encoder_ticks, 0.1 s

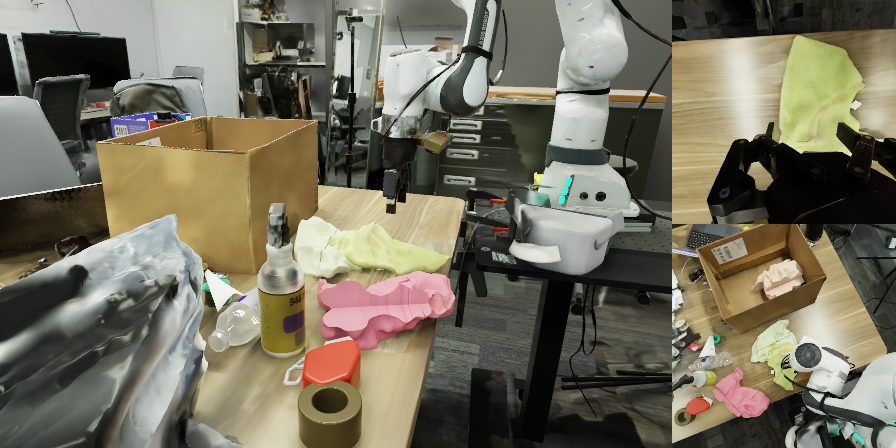R joints 1 16 21 -150 -23 165 47, 383 190 107, 0 1 -100, 8 100 1, 82. Camera 204 1222 456, 28 -89 -35, -95 -30 0
2055,2230,2283,338,1791,3921,2577,82

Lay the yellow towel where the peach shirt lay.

2134,2322,2194,381,1711,3967,2650,82
